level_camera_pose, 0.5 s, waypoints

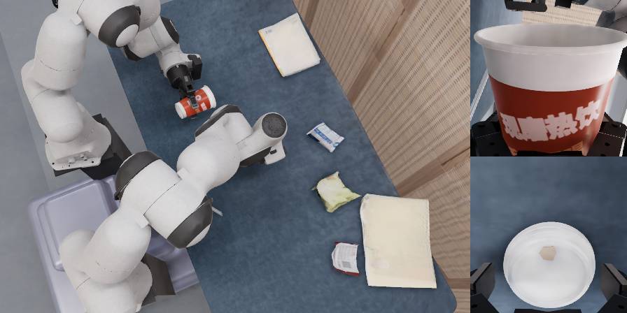R 78 1388 490, -9 98 19, -92 0 -40, 85. L -129 1272 561, 39 -3 -92, 15 -98 10, 56. Camera 1414, 0 95 30, 100 0 0
R519847373491598519408500460085 L468818390539497408515402510056

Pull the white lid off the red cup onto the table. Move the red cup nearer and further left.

R519844373491598519408500460085 L468818390540497408575444534056
